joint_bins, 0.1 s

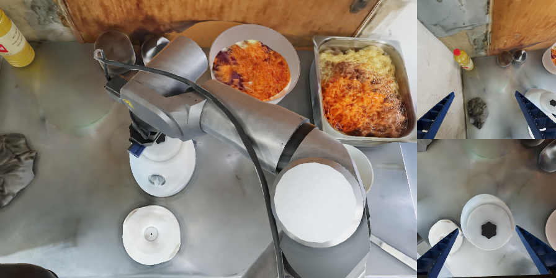R joints 56 -155 -70 -99 61 -59 84, 416 -123 216, 12 18 -98, 84 -54 0, 101. L joints 24 164 39 -55 -31 -71 -94, 537 219 506, 57 -8 -82, -14 -99 0, 101. Camera 156 -211 873, 35 -5 -94, -1 -100 5

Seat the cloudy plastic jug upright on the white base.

128 128 128 128 128 128 128 255 128 128 128 128 128 128 128 255
